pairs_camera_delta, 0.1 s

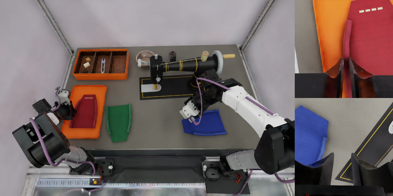R 211 41 821, -46 41 79, -60 -80 7, 33. L -404 70 931, 14 -34 93, 99 11 -11, 11. Camera 858, -4 -49 -87

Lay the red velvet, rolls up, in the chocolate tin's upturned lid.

R: position x=+0 y=+0 z=+0 grip=-1 | L: position x=+0 y=-1 z=-1 rotation rx=+0.2 ry=-0.1 rz=+0.1 grip=-11
